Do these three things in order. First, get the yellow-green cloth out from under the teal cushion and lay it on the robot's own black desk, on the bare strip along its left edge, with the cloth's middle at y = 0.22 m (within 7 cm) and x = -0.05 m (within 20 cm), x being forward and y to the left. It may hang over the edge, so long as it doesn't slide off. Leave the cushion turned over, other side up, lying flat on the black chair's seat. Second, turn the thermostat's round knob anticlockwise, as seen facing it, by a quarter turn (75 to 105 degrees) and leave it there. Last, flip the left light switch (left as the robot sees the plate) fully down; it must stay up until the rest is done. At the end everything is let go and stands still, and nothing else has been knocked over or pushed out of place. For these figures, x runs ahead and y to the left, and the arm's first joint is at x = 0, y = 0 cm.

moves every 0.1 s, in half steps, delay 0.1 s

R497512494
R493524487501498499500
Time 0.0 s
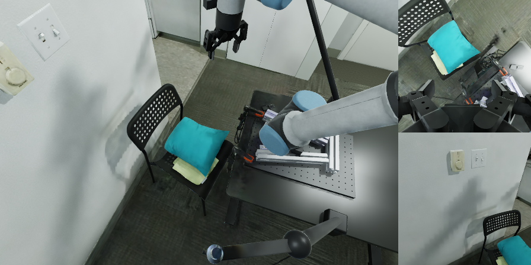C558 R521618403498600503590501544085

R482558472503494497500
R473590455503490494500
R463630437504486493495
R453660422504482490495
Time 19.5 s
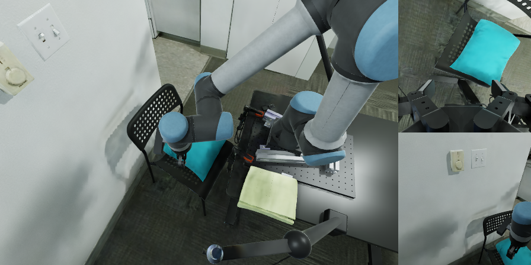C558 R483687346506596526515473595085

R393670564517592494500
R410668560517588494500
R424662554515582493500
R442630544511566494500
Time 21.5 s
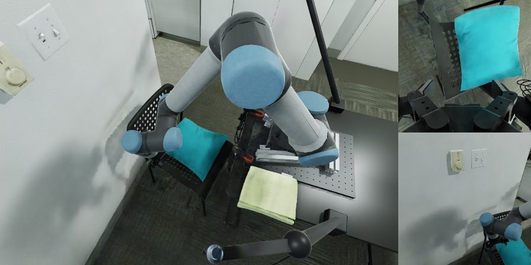C558 R465721357527592529562460567085

R537642499547474465500
R545674499558468456500
R550688503564466453500
R553694508567466453500
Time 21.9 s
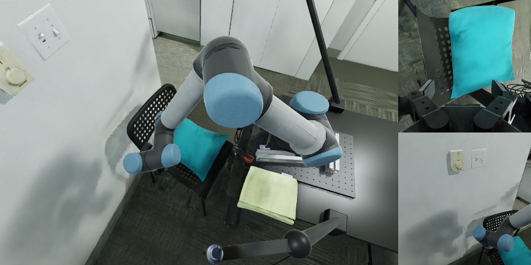C558 R470739358536579550548438563085

R552678524560472457500
R551664540554478463500
R550640555547486470500
R550620567540492475500
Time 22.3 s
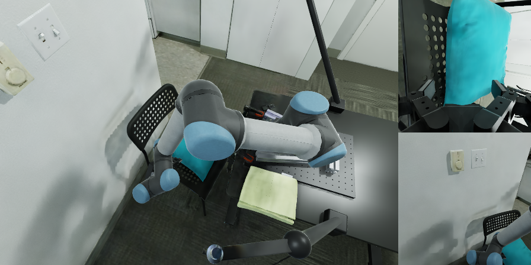C558 R476760361542557571529418549085

R550590575529496484500
R549564579519498488500
R545542578511498494500
R542526575506498497500
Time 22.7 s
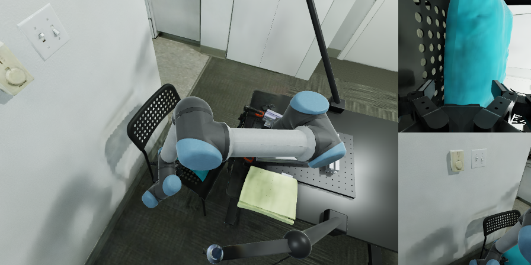C558 R482770370545545577522411539085

R536516561
R530510547
R521506531
R513504518
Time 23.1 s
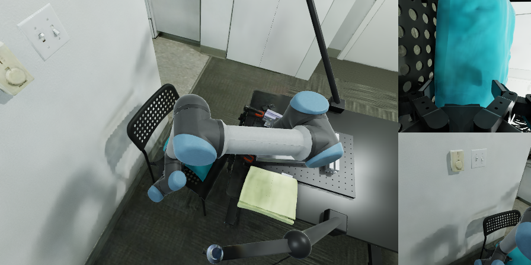C558 R485772377544544578522410539085

R507502510
R504500504
hold
hold
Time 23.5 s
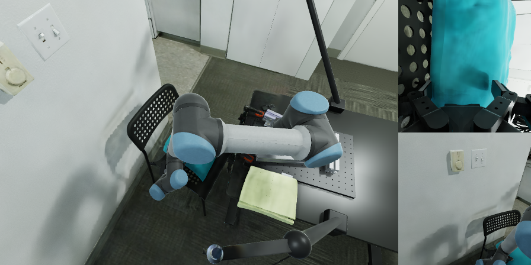C558 R486773378544544578522410539085

hold
hold
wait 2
R499500499500500500460
R499500499500500500460
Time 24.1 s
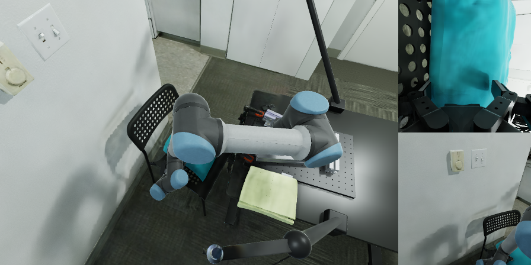C558 R487773378544544578521410538085

R499500499500500500460
hold
R497500500500500500460
R499500501500500500460
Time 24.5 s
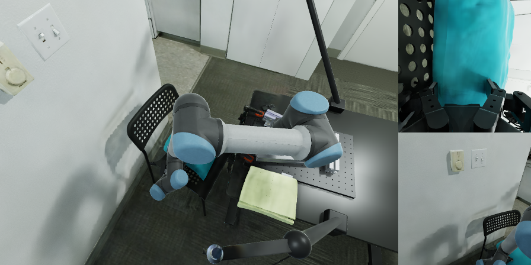C558 R487773378544544578521410538064

R499500501500500500460
R500500500500500500460
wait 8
R501494501497500503490
R501488501494500503490
R507468504487500507490
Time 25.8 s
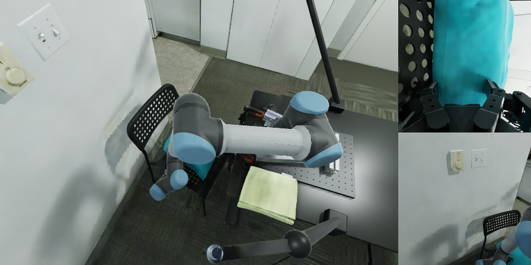C558 R487772378544544578521410539063

R510448504482502510490
R514418508472502515490
R517394511465500519460
R516368515458500524460
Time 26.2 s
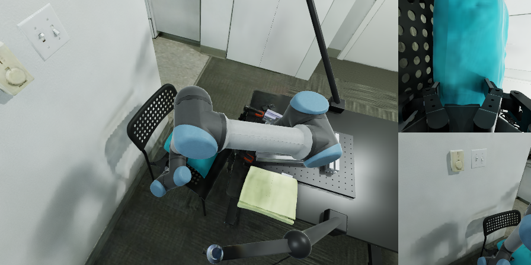C558 R488765379542552574525415546055

R515350517454498525460
R513334518453498527460
R512326519451496528460
R513326524447496530460
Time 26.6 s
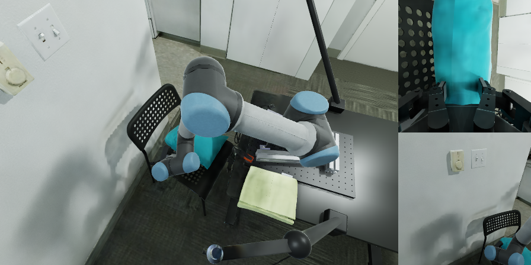C558 R489747381536569563533428561030

R515330525446494531470
R518344531439494533479
R519356535434492534479
R521374542427492539480
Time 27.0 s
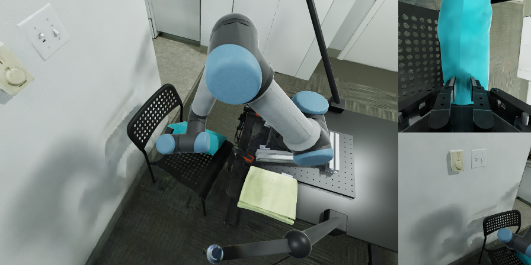C558 R491728384525586544539449576020

R522388546423490540490
R523408549421490543490
R524424550418490543490
R523444552418490543490
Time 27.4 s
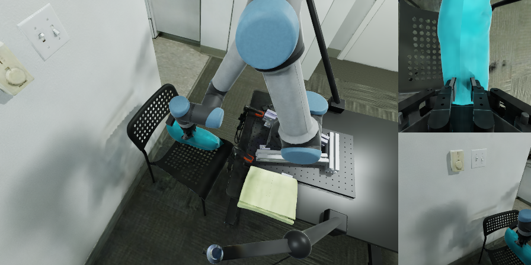C558 R494716389510599514542483589020

R521460553416490542490
R520482555416492542490
R519500556415492541490
R517524555415492541490
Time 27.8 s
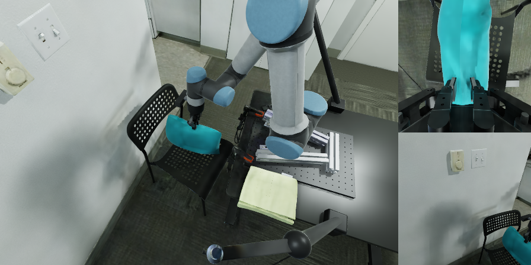C558 R497712395494598479538522590020

R516546553413492539490
R513574551413494539490
R510596548413494536490
R508614544419496533490
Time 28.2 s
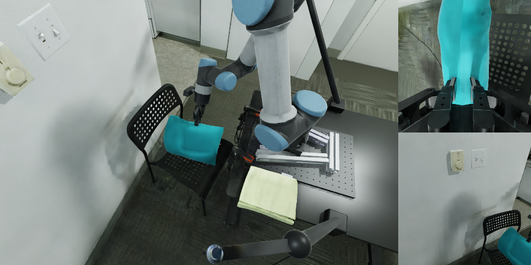C558 R499719401482581445528558576020

R507626539423496532490
R505630532431498526490
R504634525438498524490
R502634521445500520490
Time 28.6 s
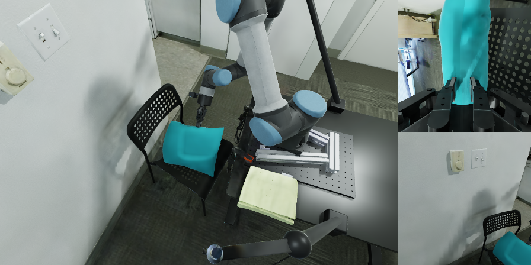C558 R500734405475558422519582555020

R503634517451500517490
R502632516455500515490
R503632514458500515490
R502622513461500515490
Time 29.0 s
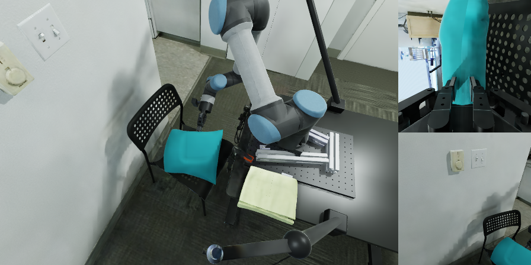C558 R500750407472539412513592537020

R503614511464500512490
R503590508471500511490
R502570507476500508490
R502546504486500506490
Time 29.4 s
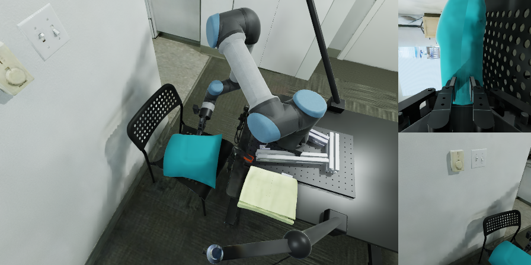C558 R500762408471525407508597523019

R501528501492500503490
R501516501
R501508501
R501506501
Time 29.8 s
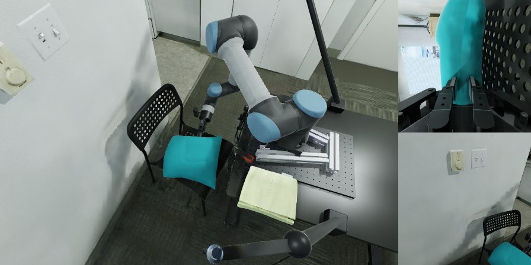C558 R500765409471521407507598520018

hold
hold
hold
hold
